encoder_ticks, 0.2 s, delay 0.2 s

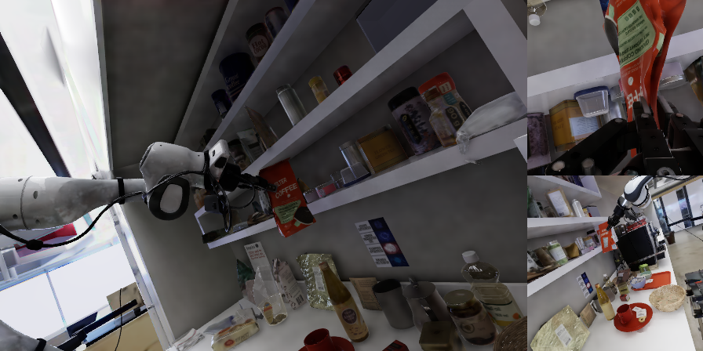R joints -7 -26 2 -137 29 165 -15, 586 -64 587, 84 3 -54, 11 97 23, 11. Camera 162 -677 542, 56 82 12, 77 -46 -43
1967,1751,2068,491,2373,3931,1873,11

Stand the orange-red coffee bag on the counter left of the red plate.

1876,1727,2223,434,2321,3986,2037,0
